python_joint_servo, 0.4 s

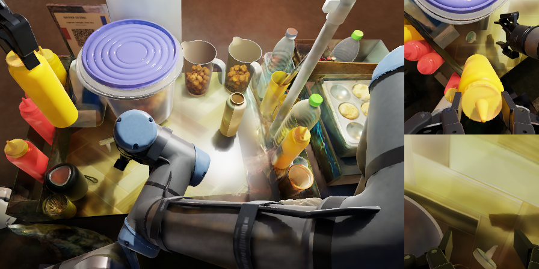R joints -20 -112 -117 -22 77 179, 385 195 65, 32 23 -92, -89 39 -22, 69. L joints -68 -73 -91 -107 91 54, 368 308 428, -2 1 -100, -55 -84 1, 46. Camera 56 24 743, 50 -4 -87, 2 -100 6
right.servo_j([-0.346, -1.952, -2.049, -0.378, 1.337, 3.116])
right.gripper.move(0.069)
left.servo_j([-1.192, -1.272, -1.582, -1.870, 1.584, 0.947])
left.gripper.move(0.046)

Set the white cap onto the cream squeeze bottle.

right.servo_j([-0.381, -2.133, -1.594, -0.844, 1.430, 3.864])
right.gripper.move(0.064)
left.servo_j([-0.946, -1.296, -1.650, -1.771, 1.577, 0.640])
left.gripper.move(0.006)
